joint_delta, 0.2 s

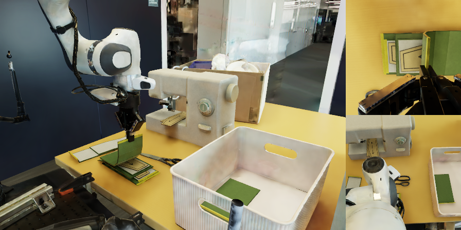R joints 11 15 3 -134 -3 148 12, 496 125 129, -2 -2 -100, -8 100 -2, 4. Camera 73 -566 493, 63 70 -33, 75 -66 0

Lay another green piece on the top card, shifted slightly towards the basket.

R480531501496509547460496
